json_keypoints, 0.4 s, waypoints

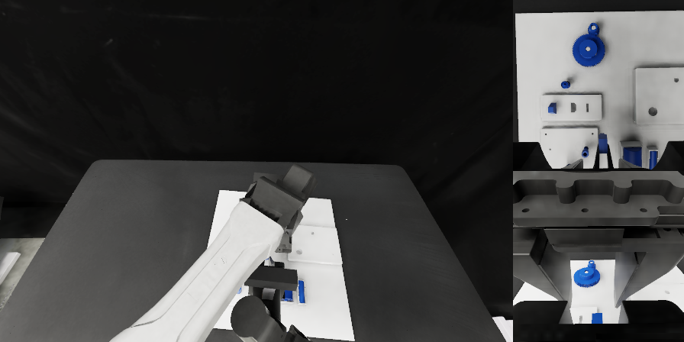R 353 -25 73, 96 -13 -24, -13 -99 0, 10. L 364 -23 127, 31 -3 -95, -12 -99 0, 40. Camera 187 33 632, 63 -6 -77, -5 -100 4
{"right": {"points": [237.0, -9.0, 101.7, 354.5, -9.8, 73.2, 350.5, -39.4, 73.2]}, "left": {"points": [326.0, -18.4, 240.8, 359.9, -52.2, 126.8, 367.3, 7.2, 127.1]}}

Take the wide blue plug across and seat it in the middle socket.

{"right": {"points": [236.9, -9.1, 101.6, 353.8, -14.7, 73.1, 351.1, -34.6, 73.2]}, "left": {"points": [325.7, -24.1, 237.5, 359.9, -57.3, 123.4, 367.2, 2.1, 124.0]}}
